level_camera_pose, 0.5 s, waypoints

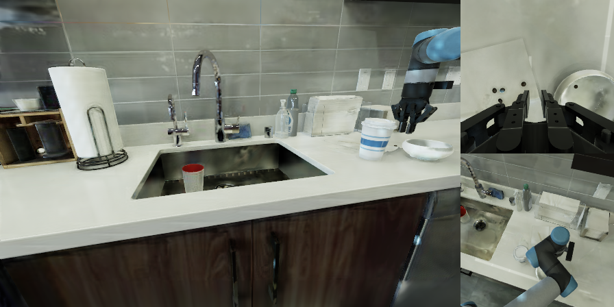R 640 159 667, 1 100 1, 20 0 -98, 18. Camera 239, -1 33 94, 100 4 0
R660540417501600501520500402018

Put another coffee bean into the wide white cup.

R658549424501600500520500402018
